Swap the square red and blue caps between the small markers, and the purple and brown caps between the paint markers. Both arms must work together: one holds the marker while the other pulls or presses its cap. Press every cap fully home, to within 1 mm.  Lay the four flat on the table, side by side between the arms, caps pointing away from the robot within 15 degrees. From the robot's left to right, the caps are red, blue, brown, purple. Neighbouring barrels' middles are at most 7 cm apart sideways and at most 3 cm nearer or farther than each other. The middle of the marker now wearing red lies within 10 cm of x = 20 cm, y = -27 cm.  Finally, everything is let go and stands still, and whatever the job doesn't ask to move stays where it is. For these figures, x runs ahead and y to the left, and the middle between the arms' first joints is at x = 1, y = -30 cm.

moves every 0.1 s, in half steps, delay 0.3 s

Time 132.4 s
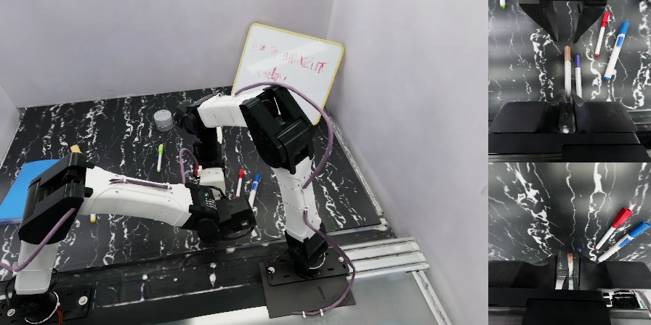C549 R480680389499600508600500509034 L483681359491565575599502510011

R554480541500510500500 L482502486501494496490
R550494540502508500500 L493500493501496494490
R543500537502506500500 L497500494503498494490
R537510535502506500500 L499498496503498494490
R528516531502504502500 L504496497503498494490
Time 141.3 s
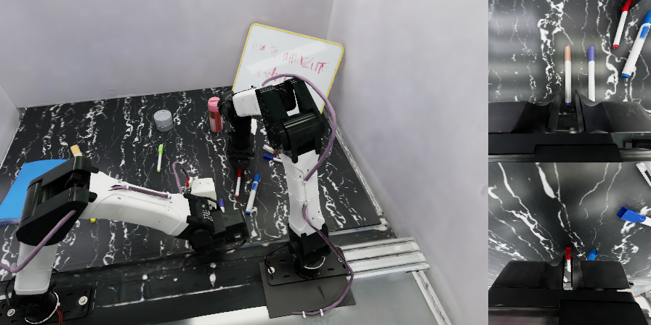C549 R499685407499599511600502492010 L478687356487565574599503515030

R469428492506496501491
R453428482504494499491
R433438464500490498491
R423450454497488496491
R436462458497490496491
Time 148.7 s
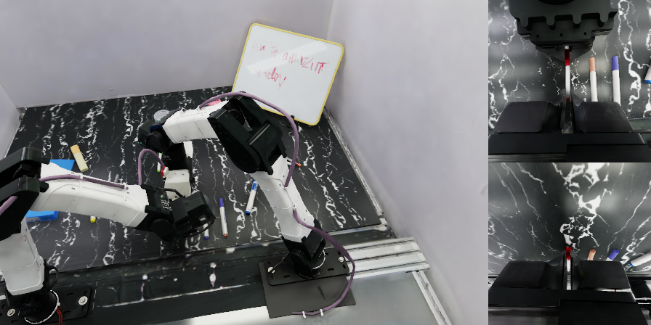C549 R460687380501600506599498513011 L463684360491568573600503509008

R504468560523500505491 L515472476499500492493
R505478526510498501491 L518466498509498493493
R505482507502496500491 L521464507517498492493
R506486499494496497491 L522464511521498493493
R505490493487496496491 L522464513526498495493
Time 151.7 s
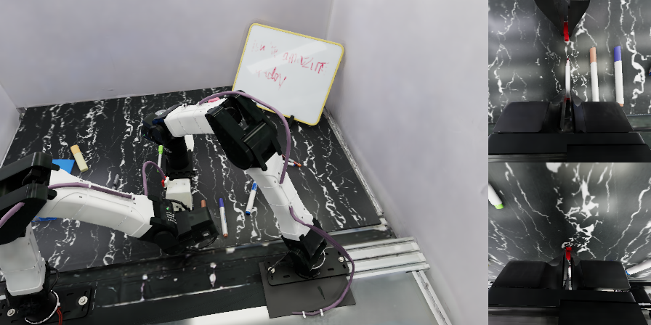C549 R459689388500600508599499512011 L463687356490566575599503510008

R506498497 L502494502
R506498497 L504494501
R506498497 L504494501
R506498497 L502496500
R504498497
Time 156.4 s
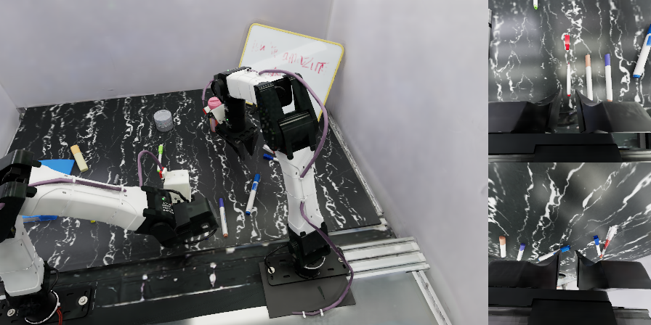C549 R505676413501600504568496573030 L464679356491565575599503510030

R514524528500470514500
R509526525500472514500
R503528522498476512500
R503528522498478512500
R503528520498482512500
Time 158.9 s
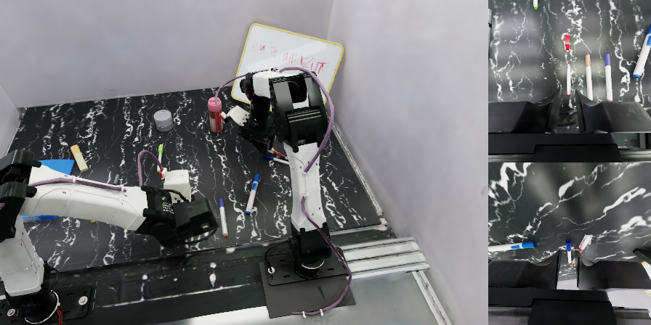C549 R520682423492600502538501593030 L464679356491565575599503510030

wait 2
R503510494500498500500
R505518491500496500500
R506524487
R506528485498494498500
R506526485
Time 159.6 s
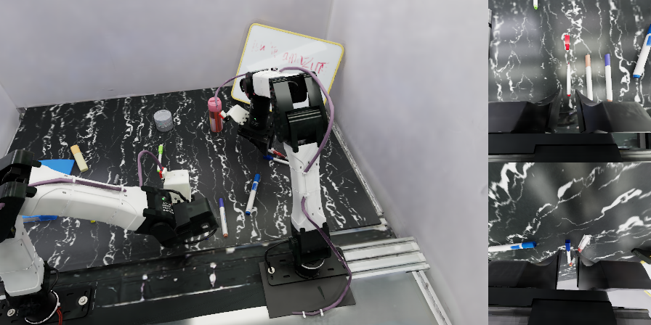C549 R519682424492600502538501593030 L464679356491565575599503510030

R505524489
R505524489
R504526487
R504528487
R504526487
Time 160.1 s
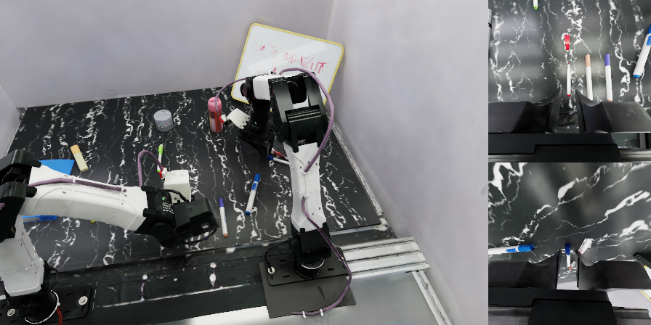C549 R520686423492600503536500593030 L464679356491565575599503510030

R506522485
R504520485
R506518485
R506518483
R506518483
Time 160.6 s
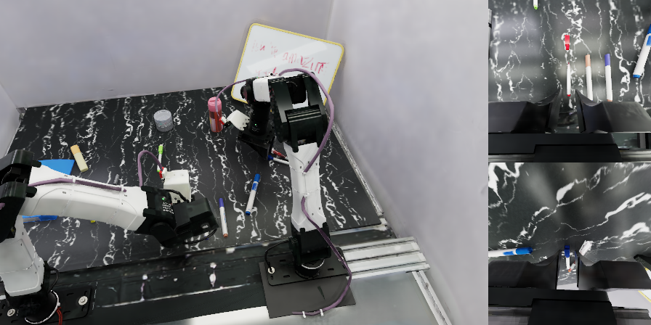C549 R520687424492600504536499593030 L464679356491565575599503510030

R506516485
R503510492
R502502498
hold
hold
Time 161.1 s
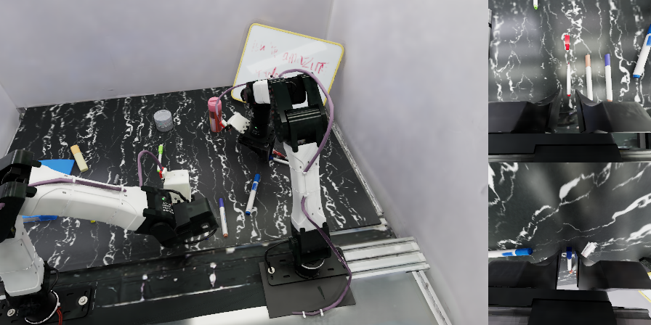C549 R520689422492600501535501594030 L464679356491565575599503510030

R500498500502500500470
R500498500502500500470
R500500500500500500481
R500498498500500500491
R500498498500500500491
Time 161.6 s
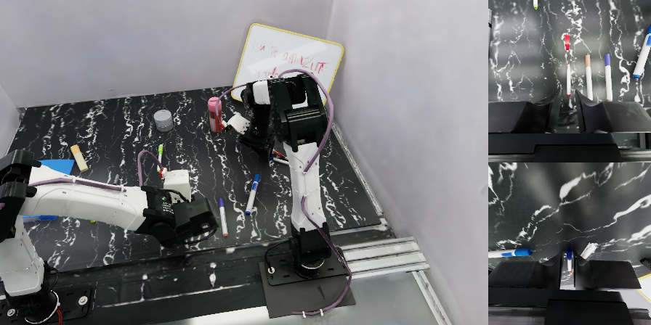C549 R520689422492600502535501594015 L464679356491565575599503510030

R500498498500500500491
R500486502504500501491 L488500498
R499474504508500503491 L475500497
R497452508515500504491 L449502493
R496430513519500506491 L424504488
R492420517519500506491 L412506487
R492420515517500504491 L412506489
R489426508510502503491 L427508494
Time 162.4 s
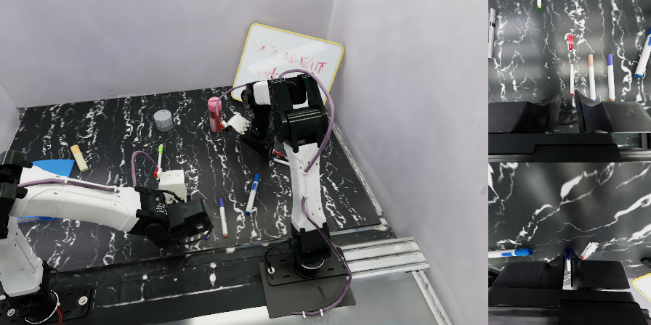C549 R520689422492600503535500594010 L460678355491565576599502510030

R486430504508502503491 L439512498
R473430495506508501491 L464514501497502504500
R460428487506514503491 L478516501497502504500
R436436474504524501491 L486516502495502505500
R423446464502534502491 L488516502495500505500
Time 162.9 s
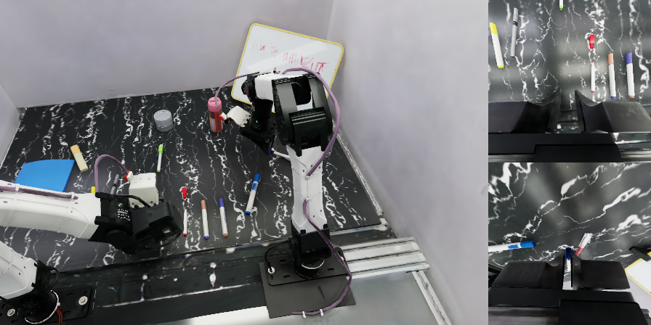C549 R520681422491599507535496593011 L447677352492564576599500510030

R442454471504530501491 L488516502495500505500
R441458469502536502491 L488516500495500505500
R440458470504540501491 L490516499495502505500
R433458466504542501491 L496512497494502503500
R420458460504544501491 L499508496
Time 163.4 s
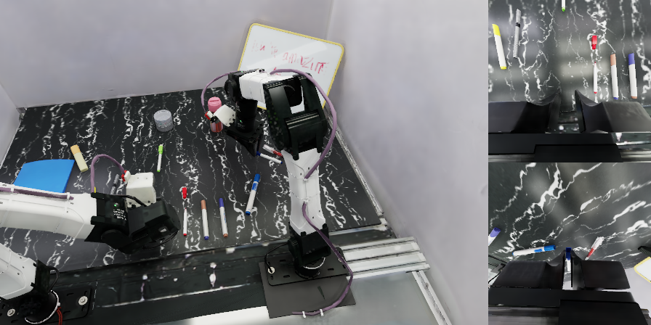C549 R508677416492600506544499590011 L445677353492564576599501510030

R416460459504546503491 L504504497
R420462460504548503491 L502502498
R422468460504550503491
R420472460502550502491
R420478460502550502491
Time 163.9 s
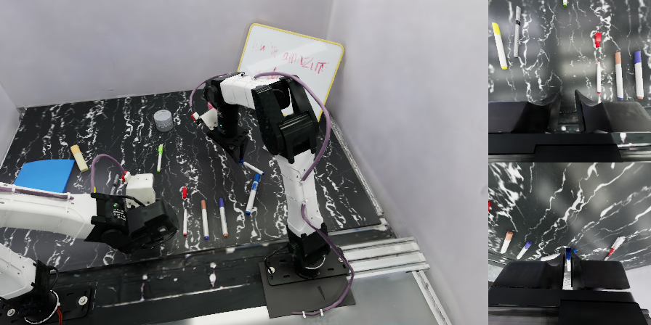C549 R496676407494600504560500580011 L444678352491565575600502509030

R418484460502550502491
R418498458502550500491
R422506458500550498491
R420510458502550498491
R418510460504550499491
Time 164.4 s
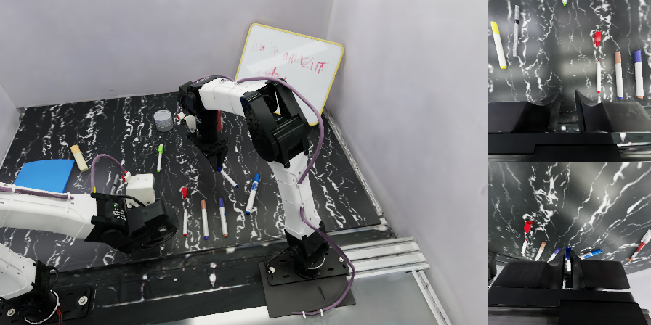C549 R480675397495600506579501562011 L444679352492566575600502509030

R421510464504550499491
R417510465506550499491
R413512467506550501491
R424510472506546501491
R428508473506544501491
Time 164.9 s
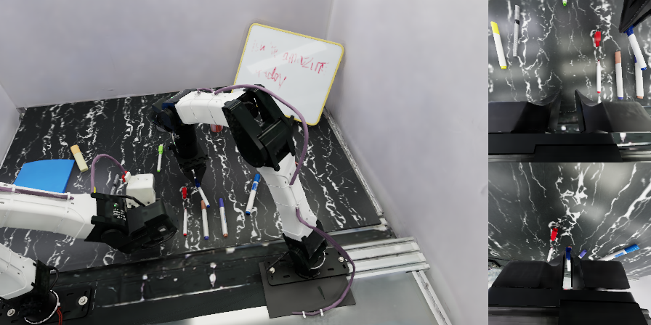C549 R467679387498600505590500544011 L444679352492566575600502509030

R428506475506542501491
R439512484508536501491
R452518486506530499491
R471524496506522499491
R481526509506516501491
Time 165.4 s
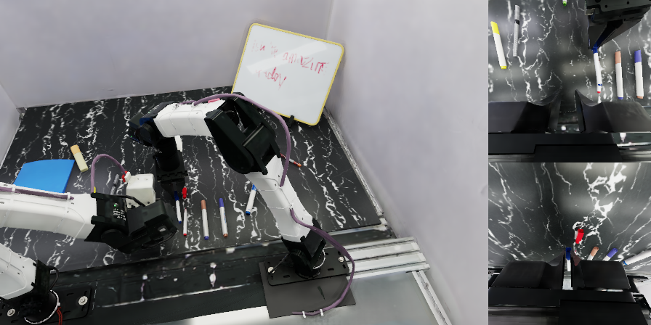C549 R454683380499600505597499524011 L444679352492566575600502509030

R484522514508512501491
R487522512508508501491
R493518509506506499491
R497514506506504497491
R497508506506504497491 L511502511
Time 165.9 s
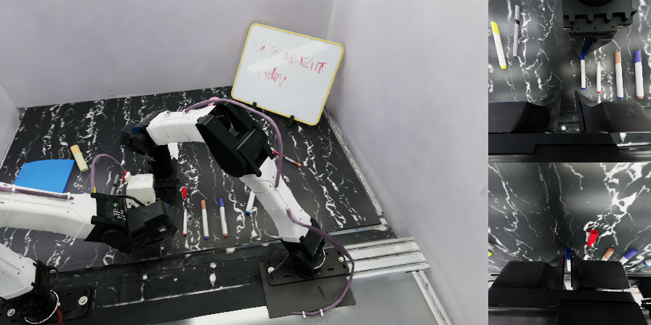C549 R450687378500600506599500515011 L444679352492566575600502509030

R497506506506504497491 L521504519
R497506504504504497491 L536508532502500500510
R497506504504504497491 L551504538502502498510
R497504504 L551498534503502496508
R497500504 L542506529503504494500
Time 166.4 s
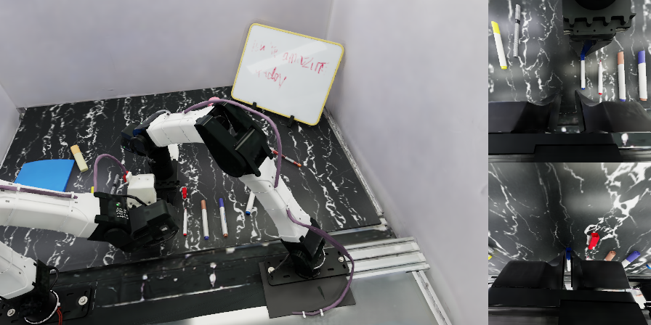C549 R449688378500600506599500514011 L444680353489566574599504510031

R494496503 L531512522503504494500
R494496503 L524516517501504496500
R494498503 L520520514
R496498503 L515520508
R496498503 L513520506
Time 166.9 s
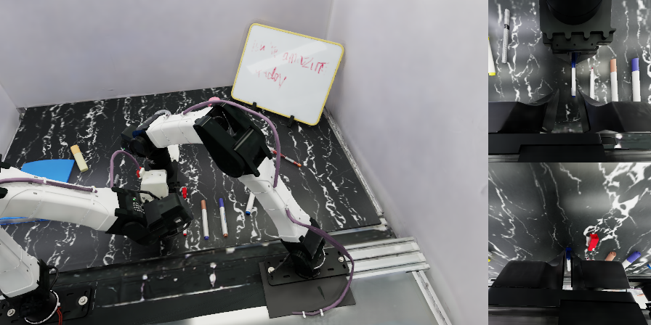C549 R450689378501600507599498512011 L450682359489566575599504511040

R498498502 L511518505
R498498502 L506522501
L502526498
L502522498
L501518496
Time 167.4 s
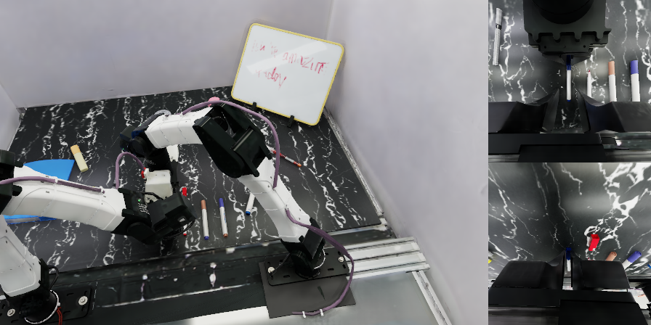C549 R449689378501600508599498512011 L452685361490565575599503511040

L504512497
L504510497
L501510496
L499510496
L499510496
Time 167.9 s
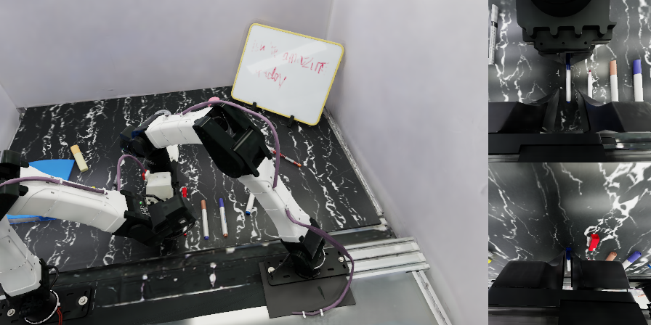C549 R449689378501600508599498512011 L452686361490565575599503511040

L500506498
L502504498
L500504498
L498504498
L498504498
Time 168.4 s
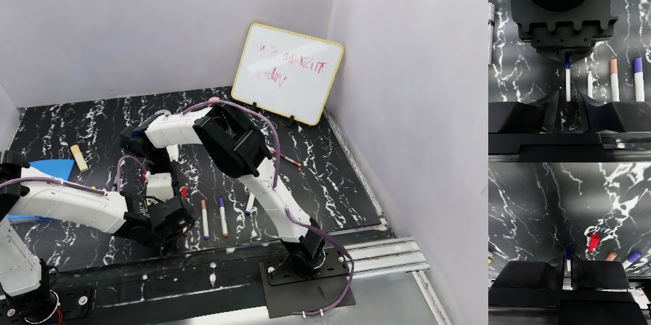C549 R449689378501600508599498512011 L452687360491565575600502509040

L498504498
L498504498
L498504498
L498504498
L498504498
L498502498
L498502498500500500460
L498504498500500500460
L496502497498500502474
R496498499 L494502497499500504493
R496498499 L494502497498500502493
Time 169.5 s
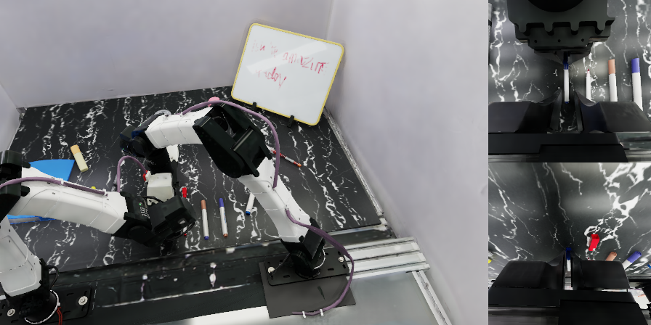C549 R450689378502600508599497513011 L453687361492565576600501509008

R496498499 L496502497498500502493
R496490499 L496492497
R496482501501502504491 L496482497500500500493
R496472501 L496470499
R496460503503502506491 L498460498501500496493
R500452502505502505491 L502450500501500494493
R505448505506502503491 L508444501503500492493
R508452513508502501491 L512450500503500490493
R509458521510502501491 L516456498503500490493
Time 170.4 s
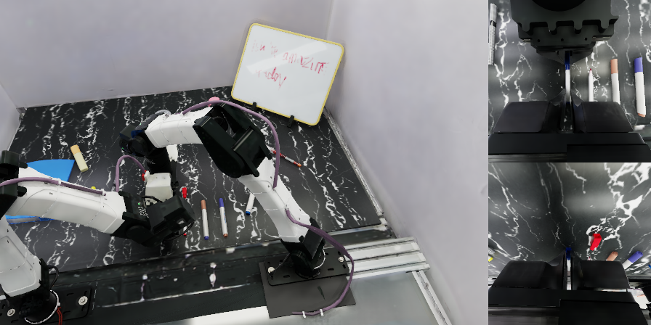C549 R448688378499600506599500513011 L451686360491565575600503509008

R509464535516502500491 L519464487499500490493
R507466552520502499491 L519470477497500490493
R507466570526502501491 L520472469492498489493
R507468584530502500491 L521476459490500489493
R511474581528502500491 L521480459489502489493
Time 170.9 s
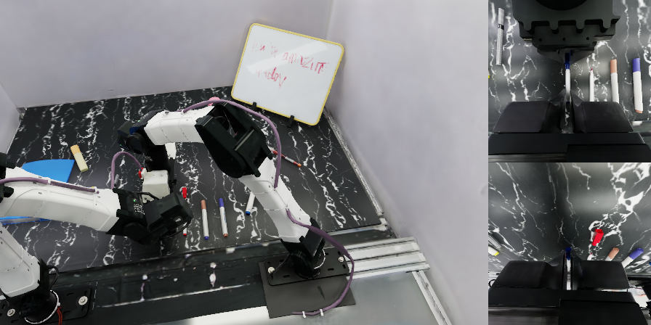C549 R447686377498600506599501513011 L450683359490566575599503510008

R511478567524502499491 L520482469492502489493
R513488535516500496491 L523472493500498486493
R512494515507498493491 L527468507508498485493
R509494507503498492491 L528468514514498486493
R510498501497498490491 L529470520517500490493
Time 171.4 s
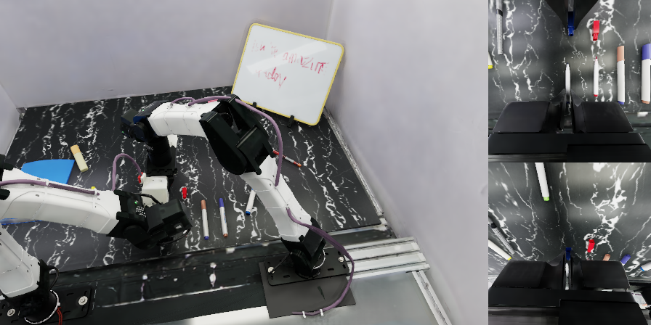C549 R447683387496599515599503511011 L449685353489571569599507509008

R513506492488498487491 L527470525521500491493
R520518485484498484491 L525470523519500491493
R523526479482498482491 L525470523519500491493
R523522479484498486491 L525468519517500492493
R520516483487498490491 L525470519517500492493
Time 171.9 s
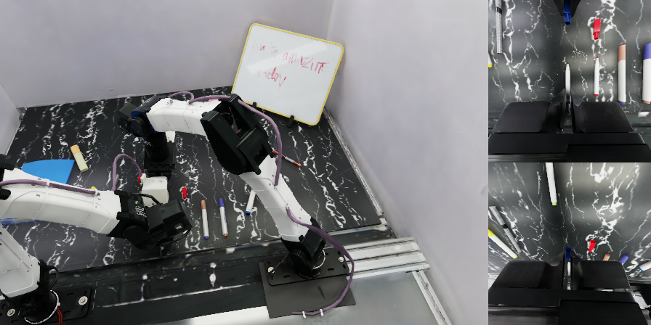C549 R445680388494599515599504512011 L449685354488571570599507510008

R519512487491498491491 L525476519517500492493
R515510490493498493491 L524480517517500492493
R515512492493500493491 L522488515515500492493
R513510492493500493491 L520494514511500492493
R511510494495500495491 L516498512511500492493
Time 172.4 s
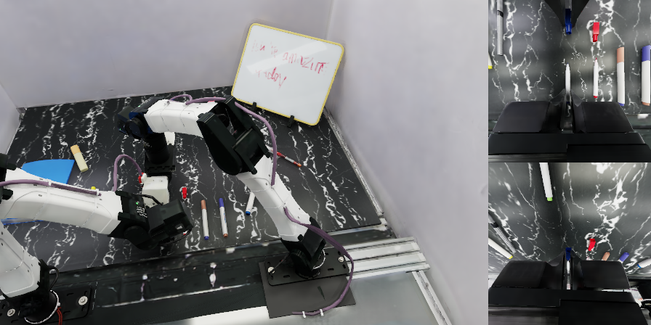C549 R446681387497599511599501512011 L449685354488569571599507510008

R508506497 L513500510509500493493
L513502510509500495493
L515502510509500495493
L515496510509500495493
L513494508509500495493
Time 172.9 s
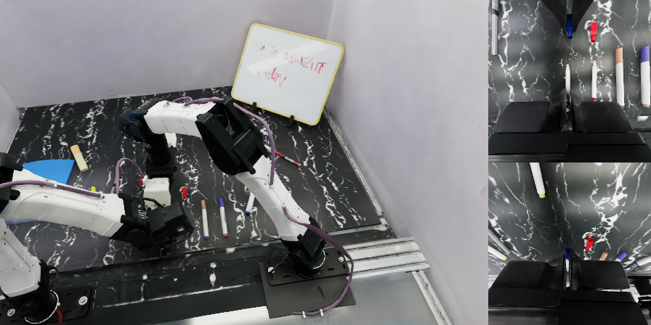C549 R448683386500600508599499513011 L450687355489568572599505510008

L511494507507500495493
L509496505505500495493
L509494505505500495493
L508494503506500497493
L508496503
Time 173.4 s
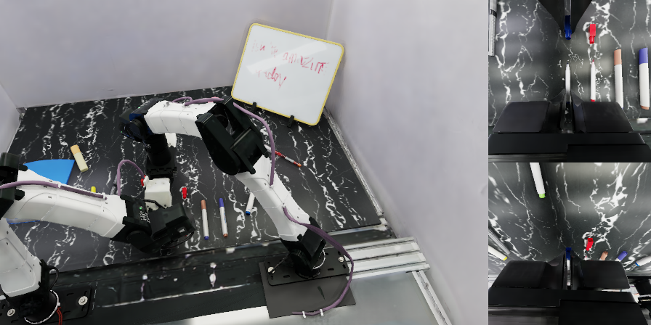C549 R448683386500600508599499513011 L451687356490567574599504510008

L506496503
L506496503
L504496501
R498496502 L502496502
R498496502 L502496500
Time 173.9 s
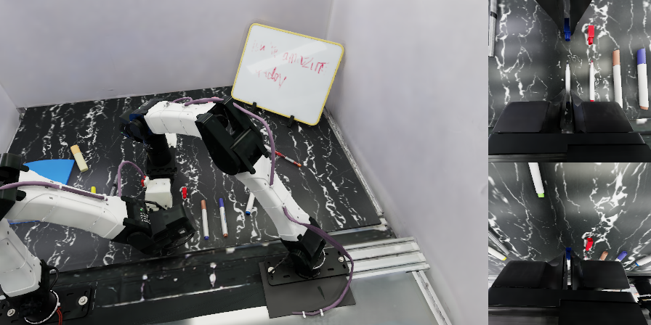C549 R448683386501600508599498513011 L452687356490566575599504510008

R498496502
R498496502 L500496500
R498496502 L500496502
R498496502 L500496502
R498496502 L500496502
R498496502 L500496502
R498496502
R498496500
R498496500 L500496502500500498523
R498496500 L500498502500500498523
R498496500 L500498502500500498520
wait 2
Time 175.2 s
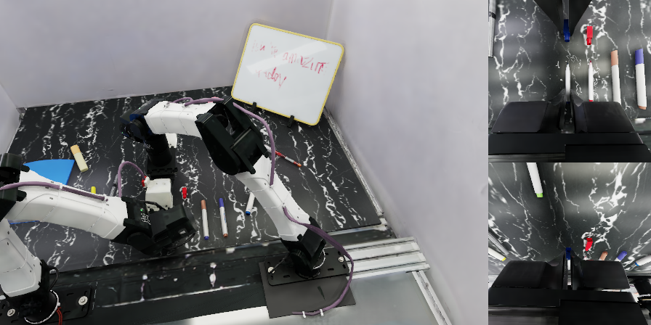C549 R448683386501600508599498513011 L452687356491565575599503510019

hold
hold
L504486499501500494500
L508474501503500490500
L512458502504500483500
L515452504506500481500
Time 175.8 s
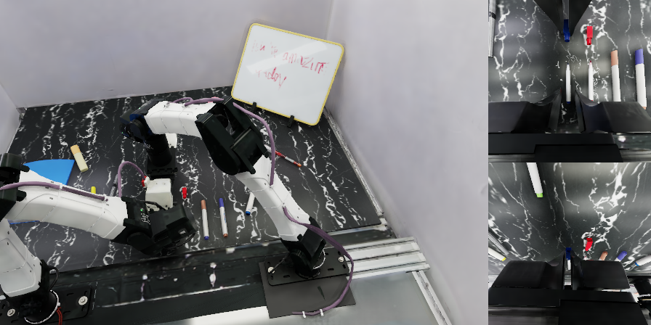C549 R448683386501600508599498513011 L452687356491565575599503510030

L526464501503500490500
L538478499500502498500
L552496497495502511500
L558510494494502517500
L541520493492500519500
